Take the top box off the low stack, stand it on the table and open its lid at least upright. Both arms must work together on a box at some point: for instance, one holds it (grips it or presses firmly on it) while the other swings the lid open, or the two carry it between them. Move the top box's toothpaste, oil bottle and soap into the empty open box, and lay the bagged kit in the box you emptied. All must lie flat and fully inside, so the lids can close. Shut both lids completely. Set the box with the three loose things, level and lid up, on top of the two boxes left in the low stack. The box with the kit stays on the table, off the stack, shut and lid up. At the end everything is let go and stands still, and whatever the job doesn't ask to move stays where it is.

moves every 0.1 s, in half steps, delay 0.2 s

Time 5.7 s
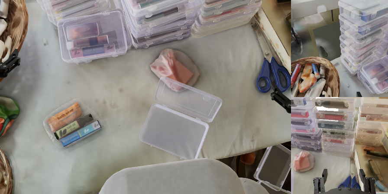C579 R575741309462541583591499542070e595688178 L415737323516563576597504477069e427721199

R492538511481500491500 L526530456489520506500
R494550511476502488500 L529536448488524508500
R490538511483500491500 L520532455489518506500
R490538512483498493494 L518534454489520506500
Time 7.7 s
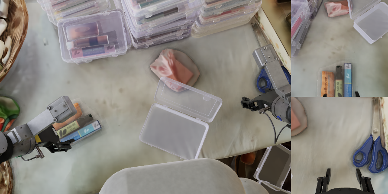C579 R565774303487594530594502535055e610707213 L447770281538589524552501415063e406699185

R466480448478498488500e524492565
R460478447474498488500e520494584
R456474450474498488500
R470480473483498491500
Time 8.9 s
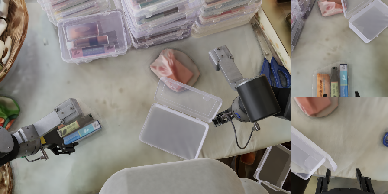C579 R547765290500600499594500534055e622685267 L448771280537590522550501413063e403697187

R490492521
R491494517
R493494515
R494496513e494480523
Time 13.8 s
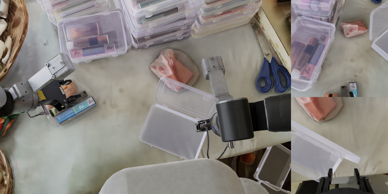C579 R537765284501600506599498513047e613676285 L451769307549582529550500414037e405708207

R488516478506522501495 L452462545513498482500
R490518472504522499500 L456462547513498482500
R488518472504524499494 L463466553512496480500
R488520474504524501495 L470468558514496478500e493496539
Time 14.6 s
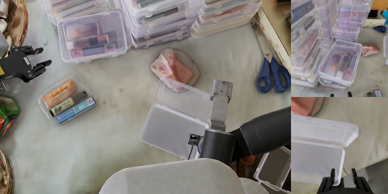C579 R532772275504599513597499475035e601684292 L435755326568558544554501416031e402705216

R497508495502508500500 L508494528506500491500
R499506496502506500500 L507496521503500492500e493490519
R501506496502506498500e477490518 L505494517e488484514
R501506496502504498500e474488520 L498498512502500498500
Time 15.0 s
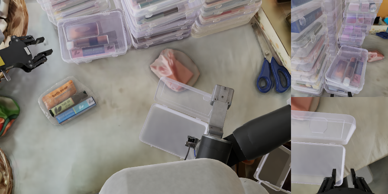C579 R531773273505599515595500468031e596685294 L436754332572551547554500416031e404707222

R497502504504502499500 L500496512
R500504502502504500500 L504498513503500496500
R500504500502504500500 L506496513503500496500
R502504500 L503498509e490488509
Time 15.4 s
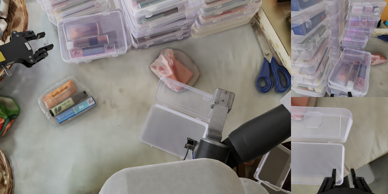C579 R530774272506599515594500465031e592684297 L436754335573549548555500416031e403706224

L502498502e487486504
Re493494505 L496500499
Re493494505
R501500504
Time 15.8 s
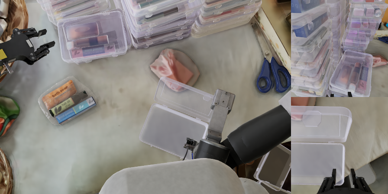C579 R530774272506599516593500464031e592684297 L437754336573548548555500416031e402705226

hold
hold
hold
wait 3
L500500498467480478500
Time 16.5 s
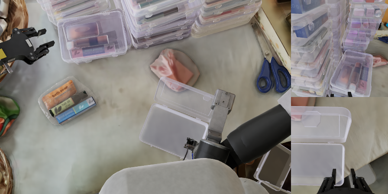C579 R530774272506598516593500464031e591684297 L437753336573548548555500416031e402705226

L500500498436458457500
L502500500427452451500
L504502499425454451500
R500520502 L504500501427454451500
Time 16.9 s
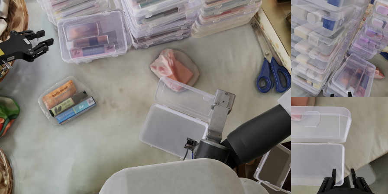C579 R530774272506598516593500464031e591684297 L436753336573548548567464435031e403706226

R501538504 L504498501427452451500
R505540497 L504500501427452451500
R503532494 L504496501427452449500
R501520496 L508518512447476453500e463456538
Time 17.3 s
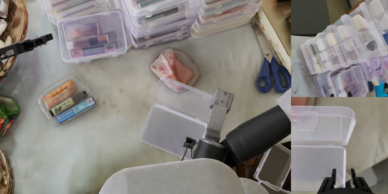C579 R530779273506598517593500464031e591685297 L437753337574548548559420490031e408710228

R501510496 L520530524464494449500e479454580
R501504496498500500470 L516534523479502466500e489464575
R500502498498500500470 L506522515493502493500
R500500498500500500483 L517504509
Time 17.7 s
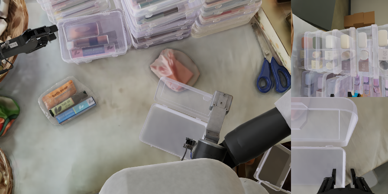C579 R530782273507598516593500464025e591687296 L440754340581536546532407516031e405706235

L522504504
L518502503e490488500
L512500500e484482501
R502490498 L501506494498502502476
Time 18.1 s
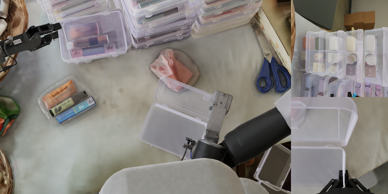C579 R530782273507598516593500463002e591687296 L443756342582534545530406517031e405705239

R502478500 L500504498500500502476
R515480521500484500499 L500502500500500500487
R528488539502470500499 Le487482504
R543496548502470500499 L489500494e481476503
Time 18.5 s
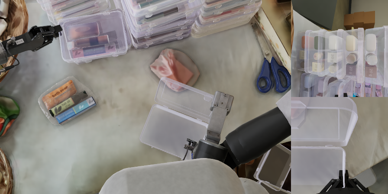C579 R531780272507599515593499464002e591687296 L444756342582535545531406517011e404703239

R543496548502470500499 L473500489
R544496550502470498499 L477488492515498505490
R542496550502468500499e563462464 L491476494534498506490
R542496552504468501499e566470454 L502474490540500505490
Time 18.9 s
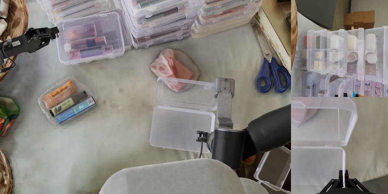C579 R538779280502599516600500490002e603676293 L441756341582534546531406514011e401700239

R546498550502472498499 L504476488538502504490
R544498550502470498499 L513480494520500503520
R544498554504470499499 L520484499504500501520
R530504537504484499499e535496461 L520462489502502498528
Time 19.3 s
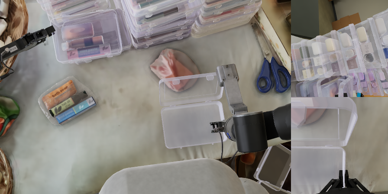C579 R546779288497599515599500517002e614669286 L441750340581525554535407491013e398699232

R516508523502496500499e521514471 L512444476500500498516
R506510503 L506458477500500500508
R504508503 L511462469500502500514
R501508504 L515454460498500498513
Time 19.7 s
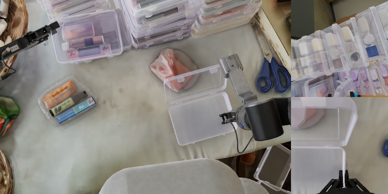C579 R551780294496599516596500528002e619668281 L443742339580525554536407489042e395696227

R499506504 L510464467500500498508
R499504504 L509478457498500500505
R500504502e503512492 L511476443
R500504502e503512492 L510484455
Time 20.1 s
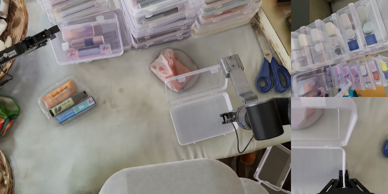C579 R551782294496599516596500527002e619668281 L445734332581524554535407489055e391690220

R502502500500500500523 L511498449
R502500502502500498523 L513502435
R501500504502500500517 L511506447
R496474501 L511518447
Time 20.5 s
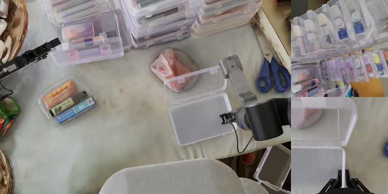C579 R551782294496599516596500528014e620669280 L447730323580524554536407488058e388682212

R500446502 L511522437
R495454505 L509524447
R493472507502484500511 L482514473
R493478503500468500511 L455502492
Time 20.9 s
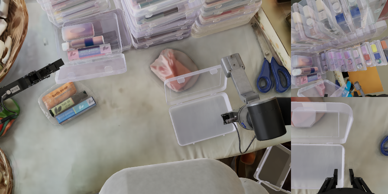C579 R551777293496599516596500528024e621667278 L449732312581524554536407488058e385673208

R489478506502464502518e513492482 L461510506497494518483
R489480504504464501512e511496484 L481514515495490532483
R486482500502464500516 L499508518495492532472
R482484497500464502510 L503514521494492534481
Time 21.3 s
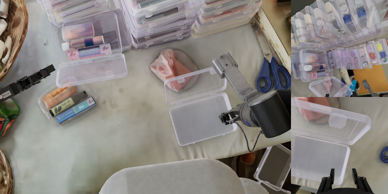C579 R549772294492599515587500549041e623665275 L443734311577533555544411491048e385669207

R483486505504462503506 L504514523496492534482
R486490502502462500500 L507512521497492532491
R484492499502464500500 L507514521497492530495
R481492503502462502500 L511514520497492530500
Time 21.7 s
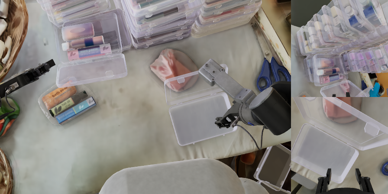C579 R546770293487598512570501572053e624664275 L442738316561554557567426498020e384666207

R482494501502462500500 L511516520495492532500
R483494505504464501500e494502509 L513516520495492530500e513566516
R484494501502462500500e495502507 L513518518495494530500e518572523
R486496502500464500500 L516522515495494528500
